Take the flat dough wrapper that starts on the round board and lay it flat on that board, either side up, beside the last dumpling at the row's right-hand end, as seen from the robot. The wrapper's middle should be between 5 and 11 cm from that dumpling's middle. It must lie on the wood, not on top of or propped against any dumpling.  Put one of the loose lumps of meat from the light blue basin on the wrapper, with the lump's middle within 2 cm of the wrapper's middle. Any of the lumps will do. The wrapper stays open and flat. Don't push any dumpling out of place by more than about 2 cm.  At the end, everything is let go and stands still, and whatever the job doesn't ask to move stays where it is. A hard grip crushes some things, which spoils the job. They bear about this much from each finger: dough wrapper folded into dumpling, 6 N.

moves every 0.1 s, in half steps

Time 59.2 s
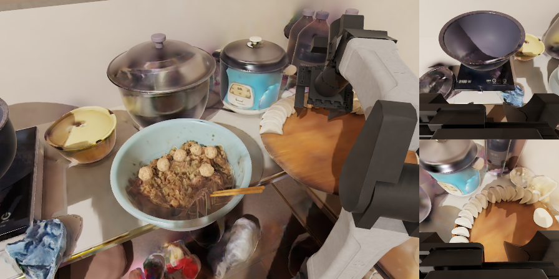C542 R560598382506581558599502487075 L373598296470568567590497543073

R413486478504480499500
R414484480506480498500
R416486480504482499500
R418486479506482500500
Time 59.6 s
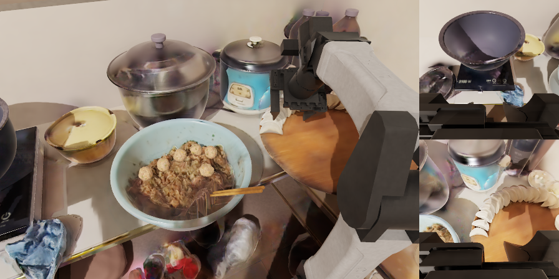C542 R544598380497582558600502503075 L373598296470568567590497543073

R421484482506484500500
R420486480506486500500
R419484485506486500500
R421484484506486500500
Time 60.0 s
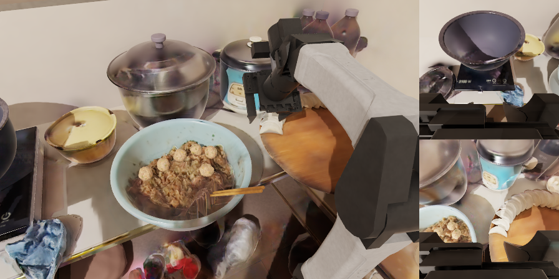C542 R530599378489582557599502516075 L373598296470568567590497543073

R424484486506488500500
R426486489506488500500
R427496491506490500485
R428508495506492500485
